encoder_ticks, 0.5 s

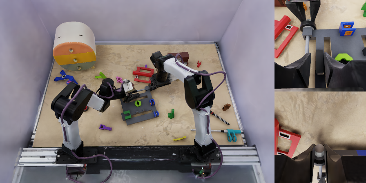R joints 25 125 97 -58 3 99, 388 -95 36, 7 -2 -100, -96 -27 -6, 18. L joints -28 111 38 54 43 20, 330 10 60, 29 -93 -24, -96 -27 -10, 27. Camera -162 13 966, 49 -1 -87, -1 -100 0
2334,3469,3157,1383,2081,3176,18,1734,3305,2480,2661,2539,2273,27

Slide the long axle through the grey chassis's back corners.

2333,3470,3157,1386,2079,3175,0,1734,3303,2478,2644,2544,2265,28
